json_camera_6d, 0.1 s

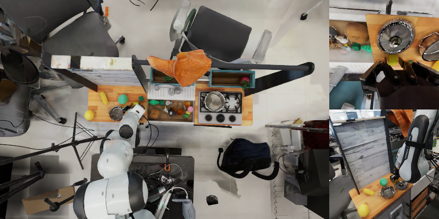R -192 -28 1103, -2 -40 92, -100 3 -1, 48. Camera 1123, 1 -5 -100
{"arm": {"position": [-0.192, -0.028, 1.103], "rotation": [0.020, 0.917, 0.397, -1.000, 0.028, -0.014], "gripper": 0.048}}

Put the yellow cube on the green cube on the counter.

{"arm": {"position": [-0.192, -0.028, 1.104], "rotation": [0.021, 0.921, 0.390, -1.000, 0.028, -0.013], "gripper": 0.044}}
